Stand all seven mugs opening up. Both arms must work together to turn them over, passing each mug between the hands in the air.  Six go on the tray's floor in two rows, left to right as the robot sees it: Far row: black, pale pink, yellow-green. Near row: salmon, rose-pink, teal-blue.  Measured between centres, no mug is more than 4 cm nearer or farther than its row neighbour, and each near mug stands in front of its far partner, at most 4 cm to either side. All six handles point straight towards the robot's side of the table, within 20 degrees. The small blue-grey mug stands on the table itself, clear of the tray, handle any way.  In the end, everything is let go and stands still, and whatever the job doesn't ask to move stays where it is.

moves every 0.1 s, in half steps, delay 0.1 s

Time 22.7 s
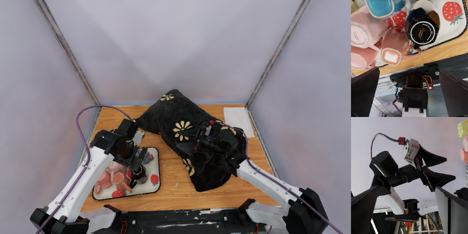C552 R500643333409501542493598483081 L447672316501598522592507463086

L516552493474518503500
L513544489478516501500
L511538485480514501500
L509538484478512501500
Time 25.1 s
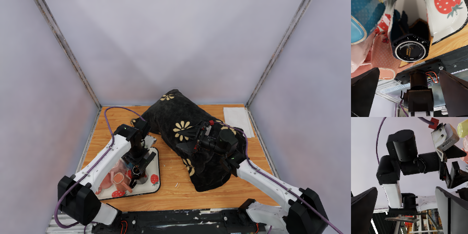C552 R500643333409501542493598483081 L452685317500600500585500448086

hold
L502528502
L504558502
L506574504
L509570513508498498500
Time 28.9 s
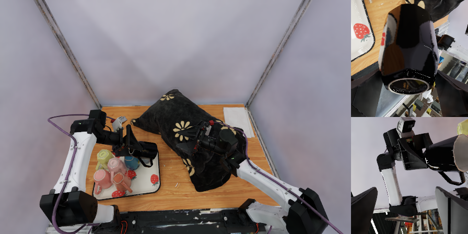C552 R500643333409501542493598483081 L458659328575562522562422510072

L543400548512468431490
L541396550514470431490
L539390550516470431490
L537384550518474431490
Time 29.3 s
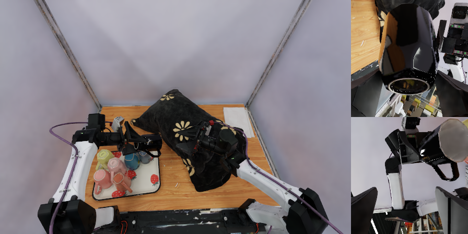C552 R500643333409501542493598483081 L462656335581544538538410523072

L535380550522476433490
L528384534525488447490
L519392517528498463490
L510400503529506478490
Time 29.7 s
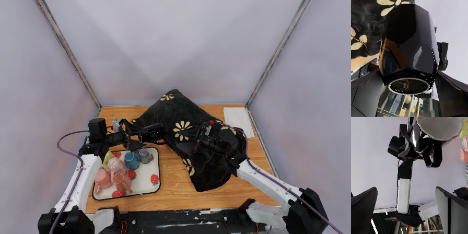C552 R500643333409501542493598483081 L465651342582526551512405529072

L509414490529510488490
L509428484527512491490
L507436482524512493490
L507440484524510495490
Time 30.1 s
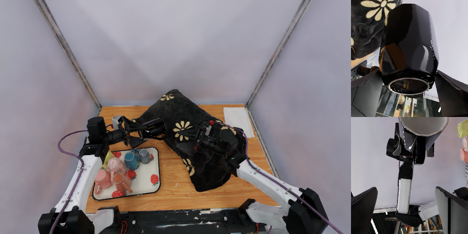C552 R500643333409501542493598483081 L466647343584520551508404526072

L505452488520508497490
L502466496516504501490
L500480502510500501490
L498494506
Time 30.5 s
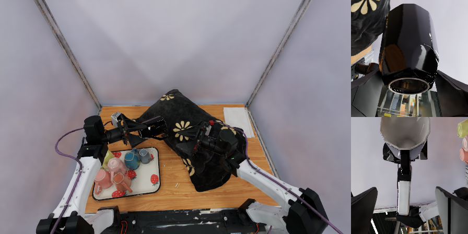C552 R500643333409501542493598483081 L467640340586514549507402516072

L498504506
L498508506
L498508506
L498508504
L498508506
L498508504
L498508504
L498506504
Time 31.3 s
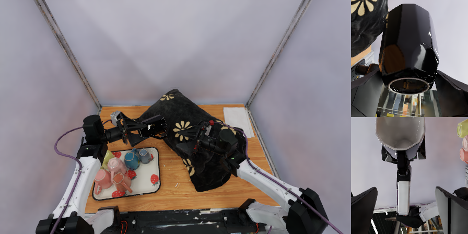C552 R500643333409501542493598483081 L467640341586514549507401516072

L498506504
L498506502
L500506502
L500506500
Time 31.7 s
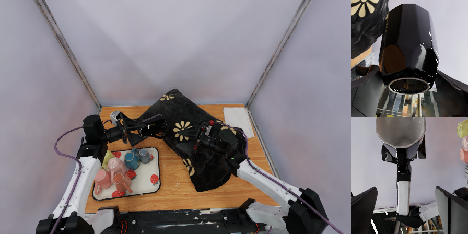C552 R500643333409501542493598483081 L466640341586514550507401516072

L500506500
L500506500
L500504500
R472490496498502500500 L500504500
R444480493496502502500 L500504500
R446478495 L500504500
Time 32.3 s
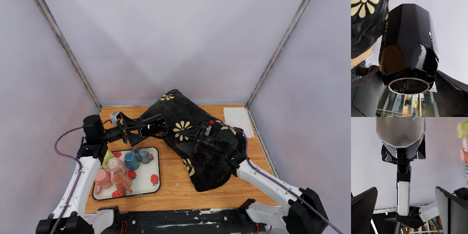C552 R498644332409502542494598481081 L466640341585514550507401516072

R436466504496502504500 L500504500
R435460516498506506500 L500504500
R447462519500508506500
R455470514500504504460
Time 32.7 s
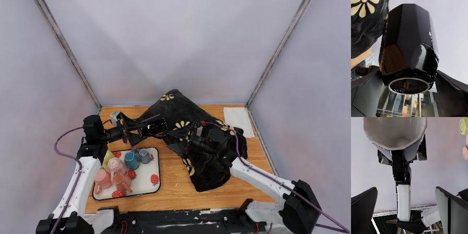C552 R487642332409503540494598479081 L466640341585514550507402516072

R471476518502506504460
R477472521504506506471
R481474517504504506500
R488472507504502506460
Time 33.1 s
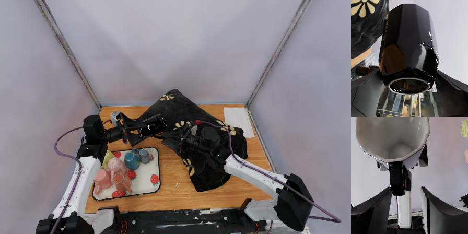C552 R484644334409505542495597477040 L466640341585514550507402516072

R492466504506502506460
R492472502504500506474
R492482498502498504487 L500494500
R492482498502498504487 L500494500
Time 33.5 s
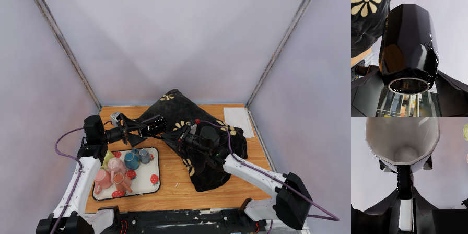C552 R484642335410503543493598479014 L466641341585515550507402518072

R492482498502498504487 L500494500
R494482498 L502494500504502500514
R496482498 L502494498504502500514
R496484496 L504496498504502500514
R500478496506498506490 L504498498
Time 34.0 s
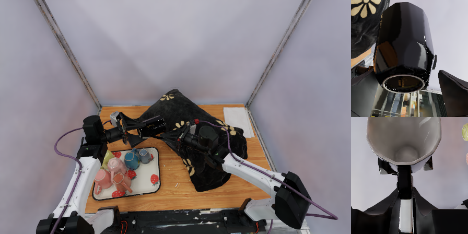C552 R483642335410505544494597477014 L466641341585514551507402517085

R500478494508498504490 L504500498
R500478494508498504490 L504500498
R500480494506498504490
R502480494506498504490 L475496485
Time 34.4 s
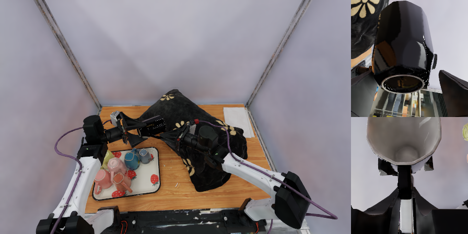C552 R482642335410505544494597477014 L467640341586514550507401516085

R502482496506498504490 L446494471
R504482496506500504490 L450494471
R506484500506500504490 L438490463
R506484504506502504490 L441490453
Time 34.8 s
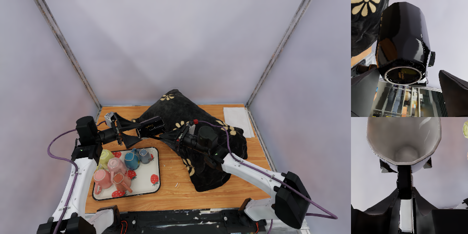C552 R482642334410505542494597477014 L460639339585513551506401515085

R506484502547502485490 L450506459493508510500
R506484504590502465490 L461524472491510520500
R506484502627500447490 L483550479484518529500
R506488502644502436490 L487576479478518537500
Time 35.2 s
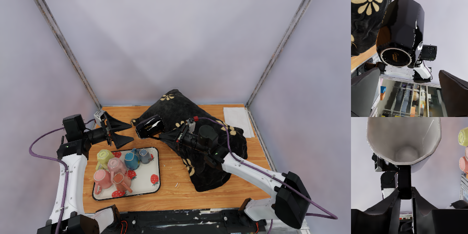C552 R482640335409501542508599515014 L452638337585521548517402511085

R508500502650502428490 L485588475476518543500
R510506501652504424490 L484588471477518549500
R521524489612508434490 L484584469479520553500
R533540484573512446490 L482582469479520553500
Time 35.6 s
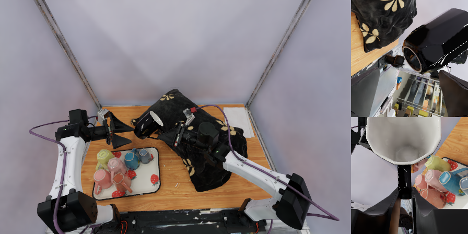C552 R481640333408502540530568567014 L450646338583538541536408514085

R547560477539520452490 L480578471479520553500
R556580471521522453490 L477576473479518553500
R549584475508522458490 L479562475480514543500
R551600475500524456490 L477560475480514541500
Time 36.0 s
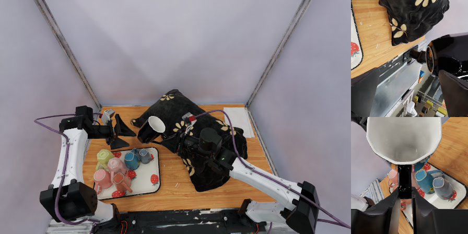C552 R485643327411509545543548576014 L449654337575558532557419513085

R555608479499526454490 L475560477480514543500
R551602483498526460490 L477552479480512537500
R555602477498526458490 L475554479480512539500
R559602475500528456490 L471556476480514541500
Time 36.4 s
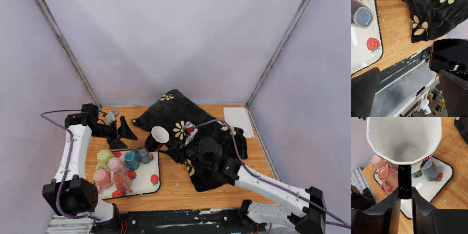C552 R490653322417523551556539573014 L448660337566570526570429511085

R555590481500524460490 L473548476482512537500
R557598481500526458490 L473552476482514541500
R559606485501530454490 L469554476480514543500
R555596491502528460490 L471546478482512537500
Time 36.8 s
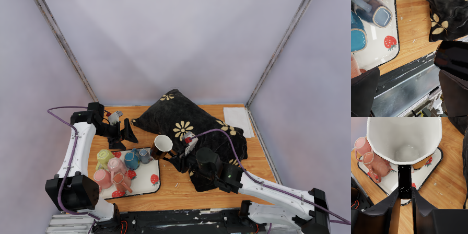C552 R494662317425533557566529569014 L446666337555581520581442508085

R552608493500528456490 L469550478480512541500
R552614505503530454490 L465552478481512545500
R545600511502528458490 L469544478482510539500
R540618510503528454490 L465546480484512541500
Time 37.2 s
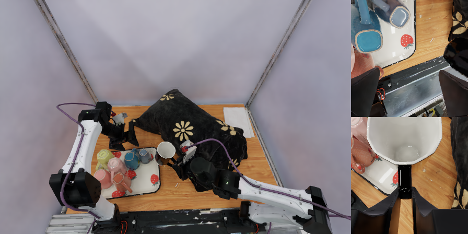C552 R496671314434542562574518565014 L445672337543589514590457504085

R539628512501528452490 L461548482484512541500
R541622512501528454490 L463546482484512539500
R541614512500524462490 L465546482484512539500
R545598513502520472490 L463546482484510539500
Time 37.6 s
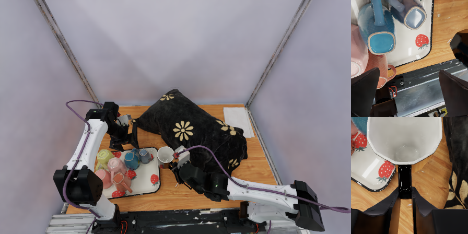C552 R496683314445551566579507561014 L443676338530595511595470500085

R543586512503518480490 L463544480484510537500
R537574512503516484490 L465542478482508533500
R531558512505516488490 L467536474482506527500
R527544512505514488490 L467538472480506527500
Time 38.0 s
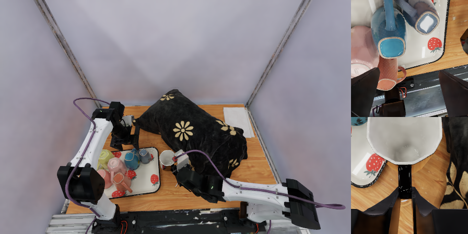C552 R498690314448554566580504560014 L442679339519598510598482496085

R529536512505514488490 L470538470480506527500
R531536512503514488490 L470540470480508529500
R534538510503514486490 L470542470478508529500
R534538510503514486490 L468542470478508529500
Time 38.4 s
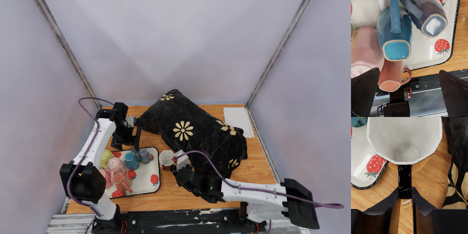C552 R498691314449553567581504559014 L441682339511599508599490493085

R532536510503512486490 L468538470480506527500
R526526507503510488490 L470530470481504523500
R516510505502506494490 L470522470483502519500
R508502502 L472520470483502515500
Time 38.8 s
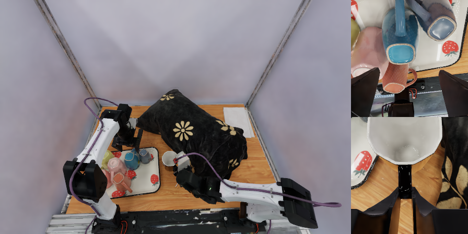C552 R501695316454554570584500555014 L440684339506600507600495492085

R506502500 L474518471483502513500
R504502498 L476518469483502513500
R502502496 L478516471483500511500
L483510477488500507500
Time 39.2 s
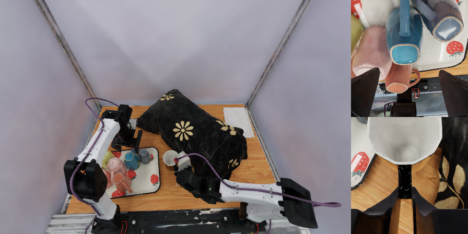C552 R502695316455554571584499554014 L438686338502600504600498491085

L489504483492500504500
L495500488
L498498492
L500498496
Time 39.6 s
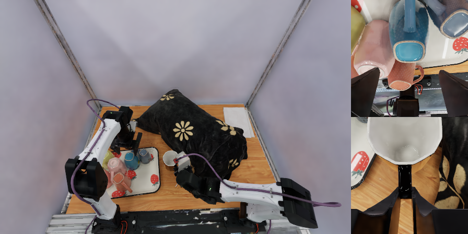C552 R502695315455554571584499555014 L437687336500600500600500490085

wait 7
L502496502
L502496502
R500522500 L500526502
R498548500 L500556502
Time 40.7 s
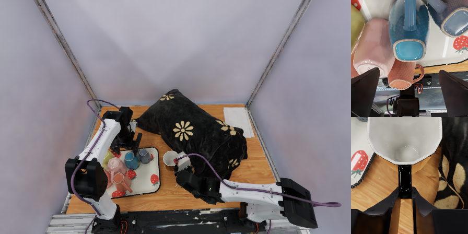C552 R502695315455555571584498555014 L437688335500600500600500490085

R498558500 L500574504
R492552502 L501572514506500500500
R484534503 L503554526512500499500
R482520505 L503546522508500500500
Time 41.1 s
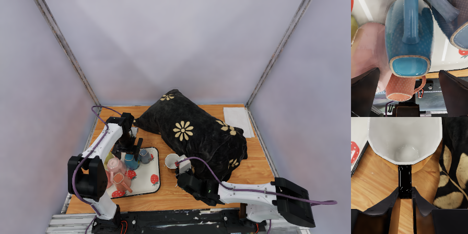C552 R504702315455555571584498554014 L437698334500600498600500491085

R488518503500500502527 L501532516
R492518502498500500527 L501524512
R496518500498500498524 L499518510502500500460
R502526498496500492500 L500516508502500500460
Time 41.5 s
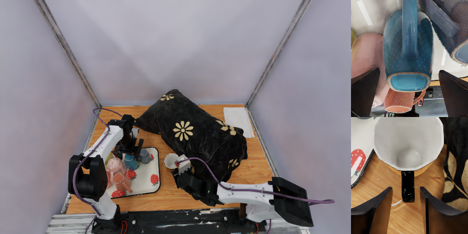C552 R501701316453551572584502554040 L437701334501600500600499491074

R506530496497500490500 L500514508500500502460
R508532496495498490500 L500512506500500502460
R508530496495498490500 L500512506500500502460
R506524494496498492500 L500512506500500502460
